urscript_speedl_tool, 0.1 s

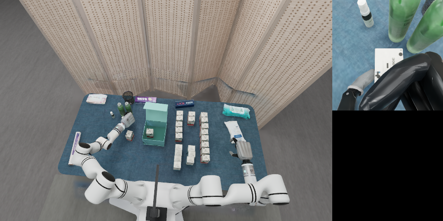R 404 1054 358, -55 73 40, 6 -45 89, 56, tips -23 90 129, -32 141 135, -30 88 80, -45 93 66, -61 88 57. L -307 1229 633, -36 84 41, 76 0 65, 37, tips -5 89 129, 12 125 143, 18 90 83, 33 90 74, 51 91 69. Camera 1317, 0 86 51, 100 0 0

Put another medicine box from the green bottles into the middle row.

speedl(in_tool([0.000, 0.000, 0.000, 0.00, 0.00, 0.00]), a=5) # right
rq_move(115) # right
set_thumb([0.000, 0.000, 0.000]) # right
set_index([0.000, 0.000, 0.000]) # right
set_middle([0.000, 0.000, 0.000]) # right
set_ring([0.000, 0.000, 0.000]) # right
set_little([0.000, 0.000, 0.000]) # right
speedl(in_tool([0.095, -0.022, -0.196, -0.22, -0.15, 0.47]), a=5) # left
rq_move(206) # left
set_thumb([0.000, 0.000, 0.000]) # left
set_index([0.000, 0.000, 0.000]) # left
set_middle([0.000, 0.000, 0.000]) # left
set_ring([0.000, 0.000, 0.000]) # left
set_little([0.000, 0.000, 0.000]) # left
